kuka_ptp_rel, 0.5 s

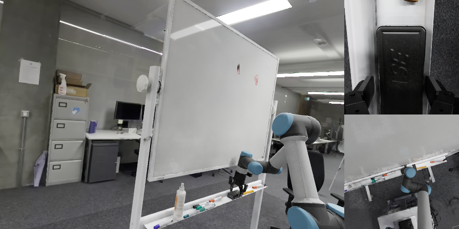R joints -211 -62 111 -146 -86 58, 577 -167 26, 13 0 -99, -99 -2 -13, 57. Camera -117 1057 576, 78 -62 -5, -61 -78 14

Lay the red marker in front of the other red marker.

PTP_REL {A1 -2.55, A2 -3.67, A3 -0.45, A4 3.75, A5 0.35, A6 -1.59}
GRIP(57.3)
